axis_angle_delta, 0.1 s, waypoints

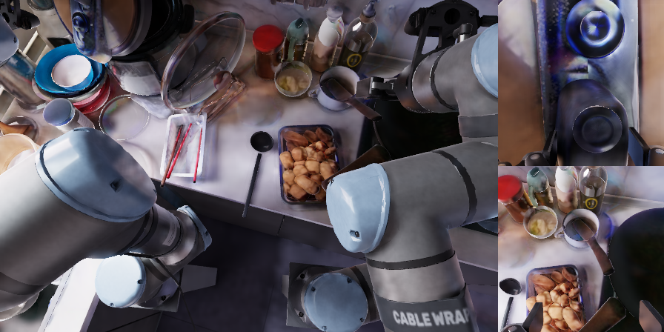R 372 -283 424, 46 0 -89, 0 -100 0, 88. L 626 399 429, 72 -27 -64, 34 94 -2, 65. Camera 44 -78 904, 33 8 -94, 10 -99 -5

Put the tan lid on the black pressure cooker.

left position: 2.4 -0.5 -1.4; rotation: 0.35 0.94 0.00 8.8; gripper: 2.6
